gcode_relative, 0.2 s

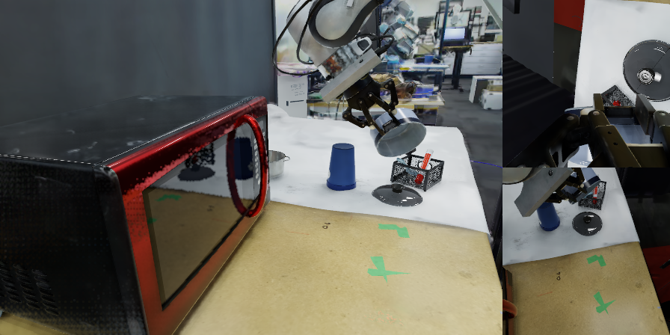R 565 -223 201, -56 -31 -77, 73 27 -63, 37. Camera 316 577 394, 61 -71 -35, -77 -64 -4

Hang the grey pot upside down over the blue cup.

G91 G1 X20.1 Y-11.9 Z10.0 A-3.8 B-4.8 C1.1 S0.4
